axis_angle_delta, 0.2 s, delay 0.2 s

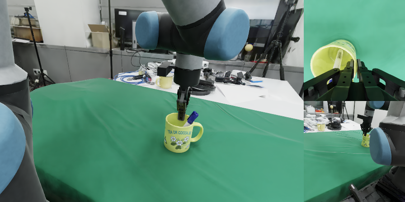R 443 -114 96, 1 0 -100, 99 11 1, 6. Camera -22 -206 352, 83 36 -42, 41 -91 4

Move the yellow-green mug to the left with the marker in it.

position: -0.1 0.0 1.2; rotation: 0.96 0.06 0.27 0.1; gripper: 0.0
